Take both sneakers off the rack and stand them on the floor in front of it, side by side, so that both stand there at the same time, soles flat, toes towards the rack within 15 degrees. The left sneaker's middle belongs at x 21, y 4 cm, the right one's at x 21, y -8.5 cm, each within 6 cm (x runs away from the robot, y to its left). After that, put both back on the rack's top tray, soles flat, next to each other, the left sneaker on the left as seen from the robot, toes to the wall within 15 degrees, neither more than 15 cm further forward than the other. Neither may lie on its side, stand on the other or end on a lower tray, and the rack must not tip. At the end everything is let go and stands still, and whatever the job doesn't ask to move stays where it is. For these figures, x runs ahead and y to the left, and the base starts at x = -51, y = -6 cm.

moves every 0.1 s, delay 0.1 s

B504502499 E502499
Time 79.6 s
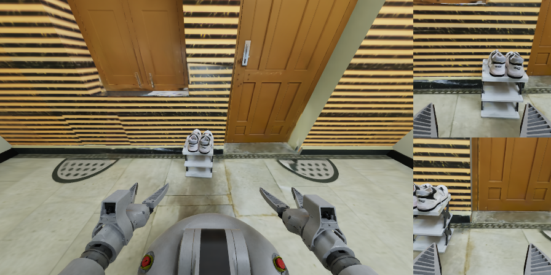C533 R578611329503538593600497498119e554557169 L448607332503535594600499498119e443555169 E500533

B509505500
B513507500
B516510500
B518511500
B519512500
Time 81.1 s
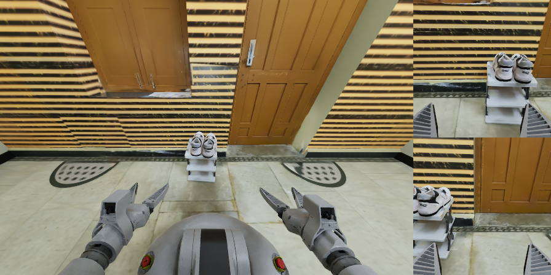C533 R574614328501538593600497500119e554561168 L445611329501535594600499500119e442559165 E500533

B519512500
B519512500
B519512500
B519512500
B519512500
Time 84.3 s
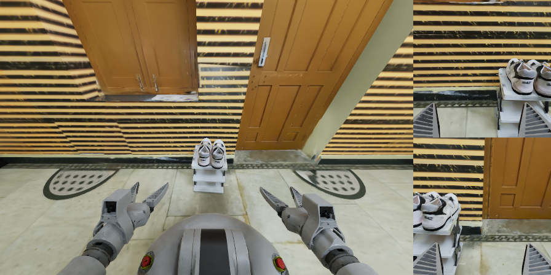C534 R570617324502538592600497499112e549566165 L442613327503536593600499497112e435565165 E500533

R485503536498492500492 L514505541497508501492
R480503549498489500487 L518505556497510501487
R477503557497487499491 L520504565498512501491
R476503561497487499487 L519504569498513501487
R477502562498487499492 L519504569498513502492
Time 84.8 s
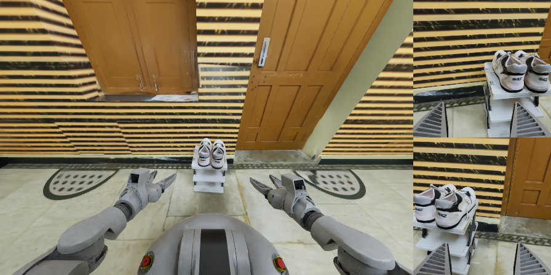C534 R560622347484545588598498519086e563596191 L451621352520544588598500478086e422593196 E500533

R478502561498487499487 L518503569497513502487
R477503560497487499491 L519504568497513502492
R477503560497488499488 L516504568497512502489
R479503560497488499493 L516505567497511502493
R479503557496493499492 L517503562496508503492
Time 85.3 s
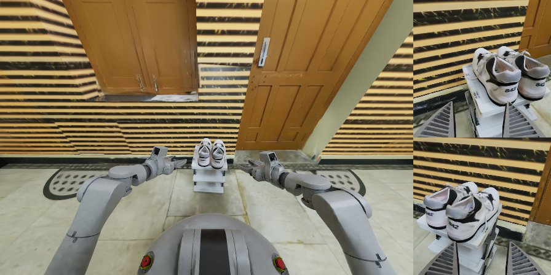C534 R549627372467550580592500538066e574610228 L460626381536550579591500459067e411602237 E500533

R480502554495499498496 L519501558495505503500e494481579
R478501549493507498493 L522500550493500503493
R480499547491514498495 L521498545492495505495
R474498542490519498493 L528497539490493504494
R473498539489521497500e470472569 L530496536490491504500
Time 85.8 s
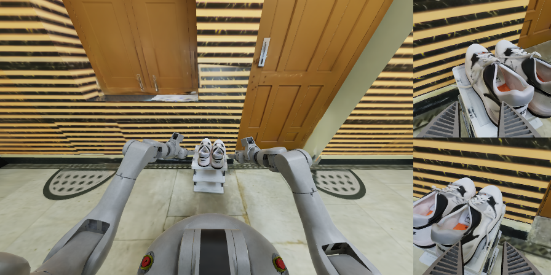C533 R539631396474561575595502531054e566608261 L473632404534563570590500457054e414595273 E500533

R479502537487524495500e458467566 L530495531492492504500
R475503538485525495500e435460565 L523498529491492505500e514459554
R475500532487521496500e433460555 L514496524493494504500e515467542
R473495524489516497500e439462543 L507492518497496503500
R475491513495507499500e464476523 L506495508
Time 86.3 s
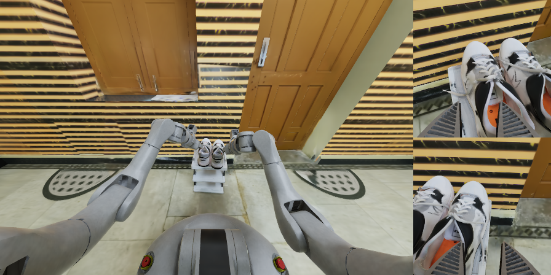C533 R533634410501574567600499500050e551598281 L484632417521574564595500468051e424582296 E500533

R484492506 L505498501
R497497502
L501500498
L501500498
hold
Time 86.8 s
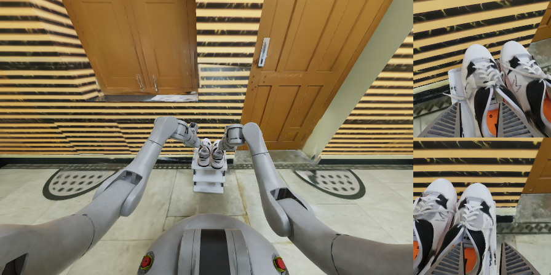C533 R529632411501574567600500499050e544593286 L485632418521574564595500468051e426581298 E500533

hold
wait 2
R499503500498501500500 L500503500498499500500
R499506501496502500500 L500505501497497501500
R498512502492505501500 L500512502493494502500
R497517503488508501500 L502517502489492503500
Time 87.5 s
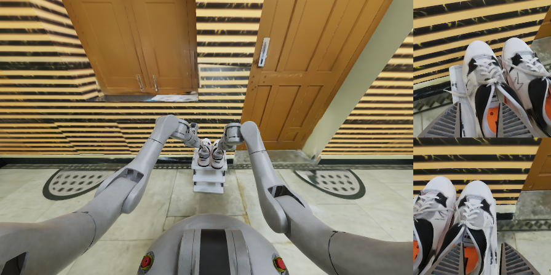C533 R529634411503577564600500496050e541590288 L485634417518577561596500471051e428578301 E500533

R490519502486508502500 L501518503487491503500e525467528
R486519502486507503500 L504518504486491502500
R488518502488506503500 L502517506488491502500
R493517503490506503500 L502516505490492502500
R498513503493504502500 L501512504493495501500
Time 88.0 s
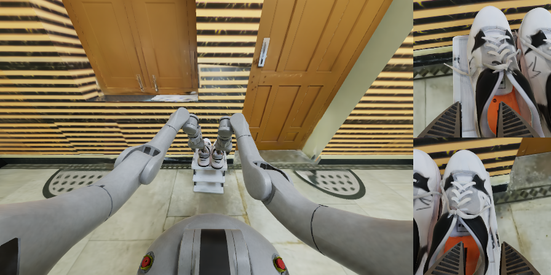C533 R527647412508591542598500481050e531571300 L485647417505591541599500487051e440561313 E500533

R499508503496502501500 L500506504497498500500
R501505502 L499501505
R501503501 L499502503e504485504
R501502501500500501460 L499502502500499501460e504487503
R501501500500500501460 L489497507500498501460e503493502
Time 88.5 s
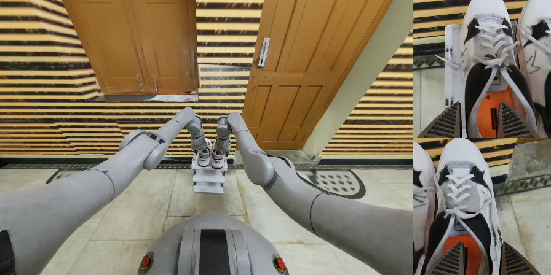C533 R527650412508592538598500479030e532565304 L485650418504592538599500489031e445551317 E500533

R501501500499500500470 L499498503500500500470
R500500500500500500482 L506500498500501499481
R500500500500500500482 L503500500500500500481
R500501500500500500482 L502503498499499499481e500497501
R500495497501500500490 L502493498502500499490
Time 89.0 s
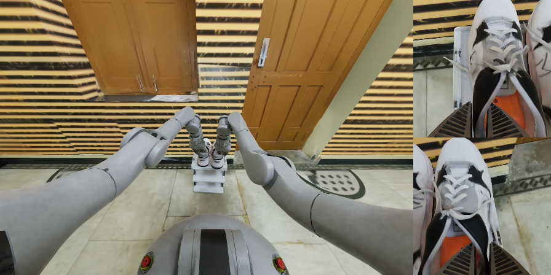C533 R527650413508592538598500479019e532566303 L484650418503592538599501489020e444553316 E500533

R501489495504500500490 L500488496504500499490
R499487493505500500490 L497490492504500499490
R499489491504500499490 L498493490504500499490
R497494493 L499497493
R497499496 L500503495e494504497
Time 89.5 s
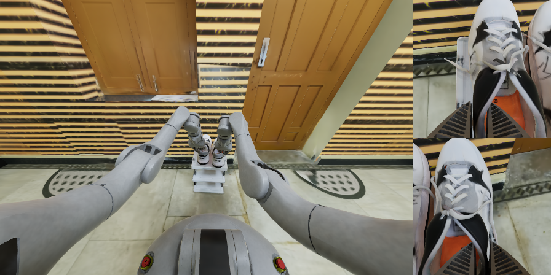C533 R530642412510589544598500479019e529569300 L486641418504589545599501489020e440561314 E500533

L499502498e495497500
L493498504
L496497504
L498497503
hold
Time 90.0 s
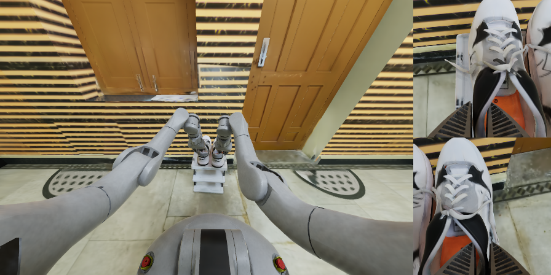C533 R529642411510589544598500479019e528569299 L486642417505589544599500489020e439563313 E500533

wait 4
B497499500
B493496500
B489494500
B485491500
B483490500
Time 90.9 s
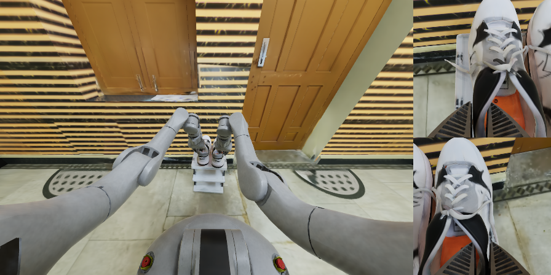C533 R528644410509589544598500479019e527571297 L484644415504589545599500490020e438565311 E500533

B481489500
B481488500
B481488500
B481488500
B481488500
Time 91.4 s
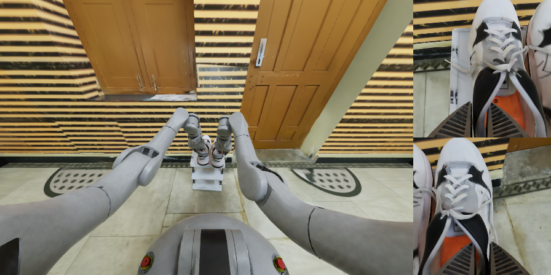C532 R529636416509589544598500480019e530564303 L486636421504589545600500491020e441557316 E500533

B481488500
B481488500
B481488500
B481488500
B481488500
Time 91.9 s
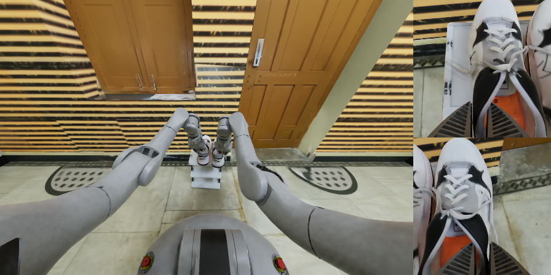C533 R533640410509589544598500479019e533567297 L490639416504589545599500490020e444560312 E500533

B481488500
B481488500
B481488500
B485490500
B490493500
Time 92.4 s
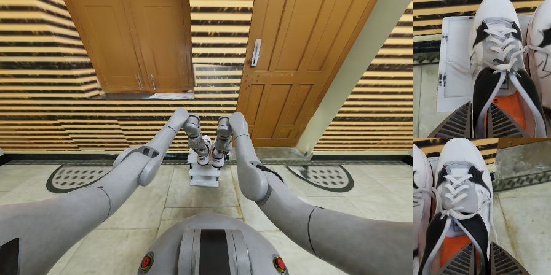C533 R529642416509589544598500480019e529569304 L486642422504589545600500491020e440563317 E500533

B494495500
hold
hold
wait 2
R502501495503500500490 L500501494502500500490
R504502490505501501490 L500502488505500501490
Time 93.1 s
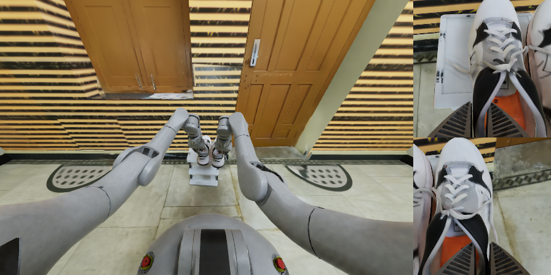C533 R526641408510588546598500479019e525574291 L481640415504588547600501490020e436568306 E500533

R507507476509502501490 L501510471509499501490
R510509466513502502490 L501515458513499502490
R511516456515503502490 L504522445514499502490
R515519452515504502490e514556413 L506523441514499501490
R511522446512502502490e518543411 L500524440512499501490
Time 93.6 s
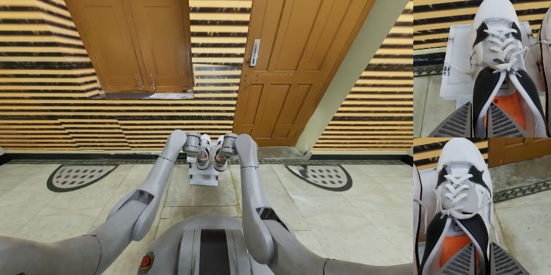C533 R531643394510575565597508476019e527595264 L482643398500574567600506493020e433594281 E500533

R508523441510502501490 L498526437509499501490e484534421
R503527439506501500490 L497528437505499500490e491526425
R503530438 L503531434502500499490
R500533441497500500490 L502536438497500499490
R499536445494499501490 L500540443492500500490e507508451
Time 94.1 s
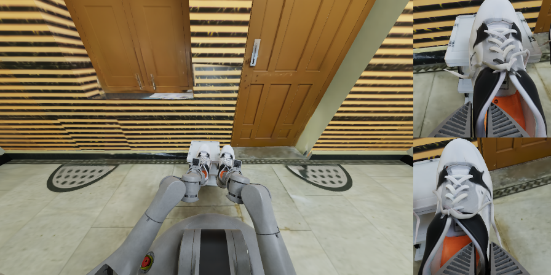C533 R533655365512569571596510475019e534606230 L481655369499568573600507494020e427607251 E500533

R498545461490499501490 L500547459488500500490e519508469
R496552473486500501490e484494502 L504556468485500499490
R496561486484500501490e479496524 L503563482484500499490
R493563496483499501490 L502566492483500499490
R494563502485499501490 L503564499485500499490e516499531
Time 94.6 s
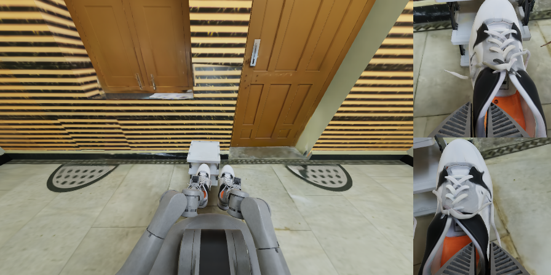C533 R534684351512585552596503473018e532604228 L479684355498584554600507493020e432608245 E500533

R494560505488500501490 L504562502487500500490e514497533
R495558507492500501490 L504560502490500500490
R496555508494500501490 L502556505493500500490
R501546515496500500490 L499546510496499500490
R501537522498500500490 L497538514498499500490
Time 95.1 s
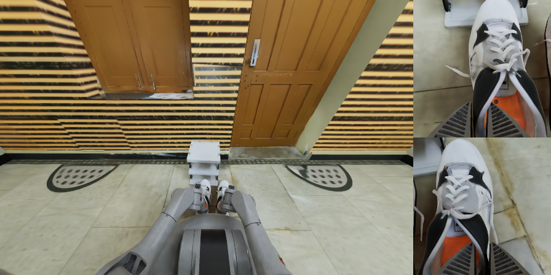C533 R532712352510592537596500473018e532604245 L481711355499592539600505491020e436607258 E500533

R501526530 L500527519
R502519533e510493542 L500520519
R502510529e509493533 L501512517
R503505522 L501508512
R500501513 L502502507
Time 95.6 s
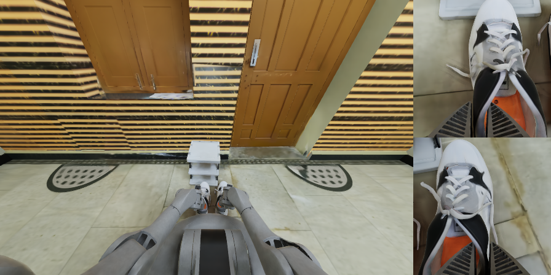C533 R533724362510593536596500473018e536602261 L480724361499593538600504492020e438603270 E500533

R497499507 L501499504
R497498504 L501499502
R497499503 L501499502
R497499503 L501499502
R497499503 L501499502
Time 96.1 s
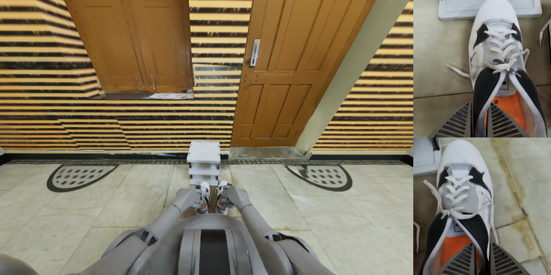C533 R533724364510593536596500473018e536601264 L480725362499592538600504492020e439602271 E500533

R499499502 L501499502
hold
hold
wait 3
R499502502 L500502501
R499504503 L500505502
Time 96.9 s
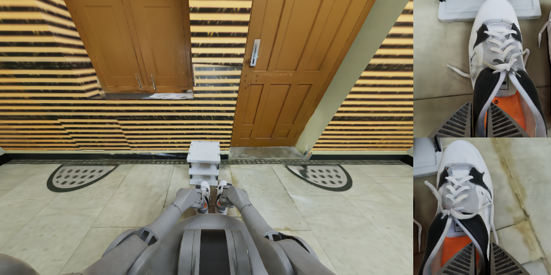C533 R533724365510593537596500473018e536601264 L481725362499592539600504492020e439602272 E500533

R500507505501500499490 L500508503501500501490
R500509508502500499490 L500509505
R501507509 L501508506501500501490
R501504510 L500505507
R501501509 L500502506
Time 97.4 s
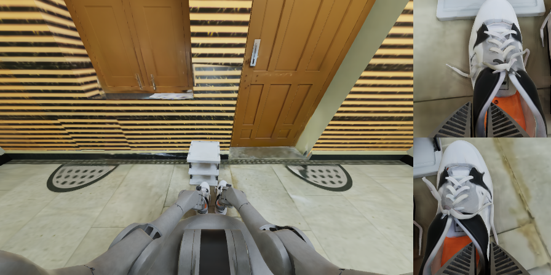C533 R533729367510592538596500473018e536599269 L481729364498592540599506492020e442600275 E500533

R500500508e504497508 L500500505
R500500505501499500533e504500503 L500500503501500500532
R507500503501500499533 L500500501501500500532
R504500500500500500527 L500500499500500500527
R501501497499500500505 L499502497
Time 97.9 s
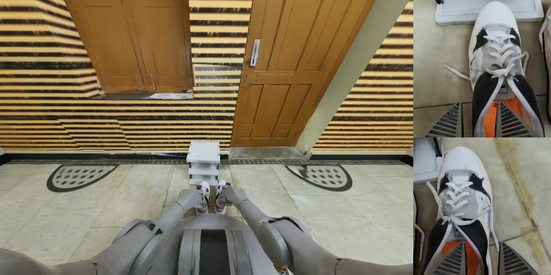C533 R532728371510591539596501474049e536597272 L481728367498591541600506492050e443599277 E500533

R502502496 L499502496
R502502495 L499502497
R502502496 L499501497
R501493498 L499493498
R501484499 L500485498
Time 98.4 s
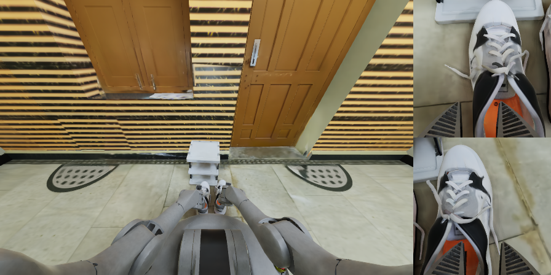C533 R532728370510592539596501474049e536598271 L481728366498591541599506492050e442600276 E500533

R500471497501500500500 L500472497501499499500
R500463495502500500500 L501463495502499499500
R499467493503500501500 L501466494503500500500
R499474493504500501500 L501473493503500500500
R500488494 L501487494
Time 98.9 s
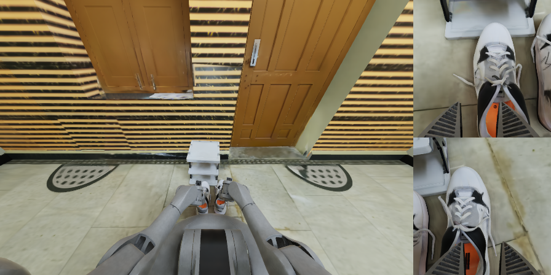C533 R533711370511589543596502473049e537603259 L481712366497589545599507493050e438604267 E500533

R499498495 L501497496
R498500497 L500501498
R498500499
R498500499
R498500499
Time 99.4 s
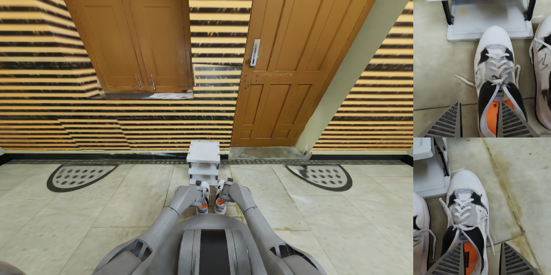C533 R533710369511589544596502473049e538604256 L481711365497589545599507493050e437605264 E500533

hold
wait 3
R499504501499501500500 L500504500499501499500
R498509502 L500509501498501498500
R496519505497502500500 L499518505496501497500
R496527507496503500500 L499525509495501495500
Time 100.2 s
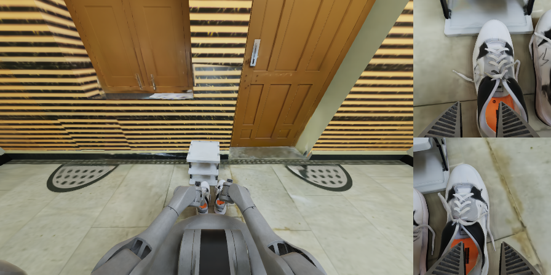C533 R532716367511591540596501472049e537603260 L480716363500591541600504491050e437604267 E500533

R497527510498503500500 L499526510497501496500
R500525510 L498524510
R501519507 L498519507
R501513506 L499513506
R500507506 L501507505
